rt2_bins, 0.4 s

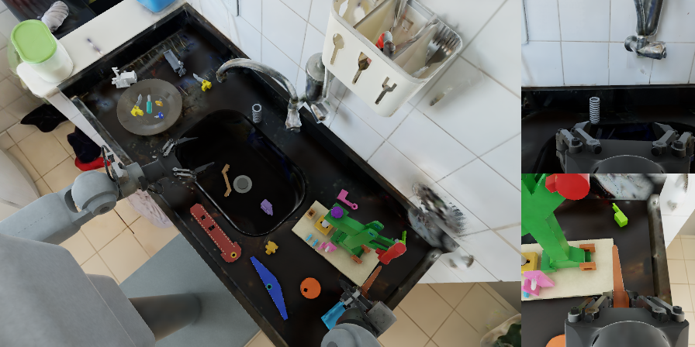R 474 -341 237, 48 0 -88, 4 -100 2, 20. L 418 205 295, 95 -16 -27, -16 -99 3, 89. Camera 293 -157 1080, 23 25 -94, 73 -68 0

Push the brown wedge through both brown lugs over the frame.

0 114 146 114 130 125 136 255 128 128 128 128 128 128 0
